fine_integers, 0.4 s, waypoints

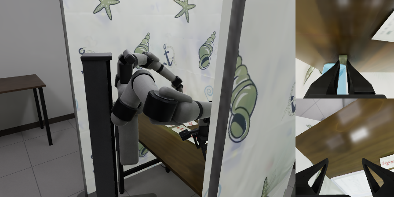R 342 -214 80, -2 -1 -100, 2 100 -1, 89. L 421 512 13, -16 36 -92, -92 -40 0, 17. Base. Camera -24 -947 616, 15 93 -34, 99 -16 0
34201,-21444,7963,-337,-31260,232,8899,42136,51172,1317,-24083,15778,4930,1698,0,0,0

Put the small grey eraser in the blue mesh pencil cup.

34190,-21434,7933,-343,-31263,256,8899,42532,49574,5374,-24462,15889,4689,1008,-1,0,-1
